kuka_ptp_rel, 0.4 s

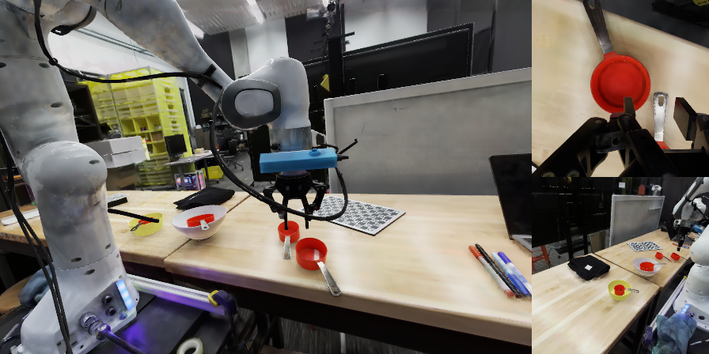R joints -18 -4 -46 -142 -5 138 -76, 206 -414 104, -1 2 -100, -27 96 3, 42. Camera -275 -558 339, 90 38 -23, 36 -92 -13

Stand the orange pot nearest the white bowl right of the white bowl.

PTP_REL {A1 0.25, A2 6.76, A3 0.52, A4 -1.01, A5 8.32, A6 5.57, A7 -5.97}
GRIP(42.0)
